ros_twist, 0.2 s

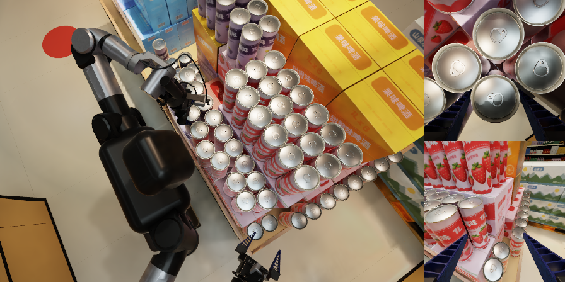R 245 -401 226, 88 40 -24, 42 -91 0, 103. L 254 197 208, 28 -22 -94, -62 -79 0, 90. Camera 132 -195 1145, 14 25 -96, 87 -50 0

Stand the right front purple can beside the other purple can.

right_twist: {linear: {x: 0.000, y: 0.000, z: 0.000}, angular: {x: 0.00, y: 0.00, z: 0.00}}
right_gripper: {position: 0.103}
left_twist: {linear: {x: 0.000, y: 0.000, z: -0.004}, angular: {x: -0.01, y: 0.01, z: -0.01}}
left_gripper: {position: 0.066}
